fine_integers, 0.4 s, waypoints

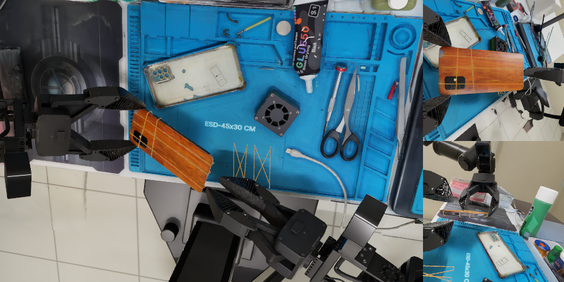R 256 -35 133, 24 91 -33, 26 -39 -88, 29. L 305 119 70, 1 -81 -58, -96 17 -24, 74. Camera 537 -91 702, -34 13 -93, 16 -97 -19
25640,-3541,13336,-19305,-951,-4112,2853,30474,11933,7000,14247,-19273,9974,7360

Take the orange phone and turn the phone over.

26305,724,11413,-19352,17,-3635,2817,30579,11840,7194,14147,-19289,10040,3299
